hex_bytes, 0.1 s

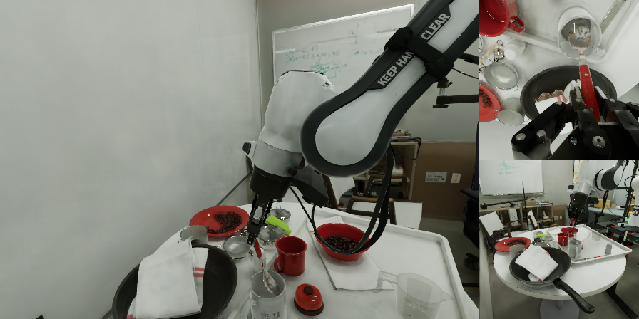R 6 279 419, -31 95 8, -26 0 -97, 17. Camera 497, -2 24 97, 100 7 0

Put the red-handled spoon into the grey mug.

80B7FF8637FD82B7FFFEB
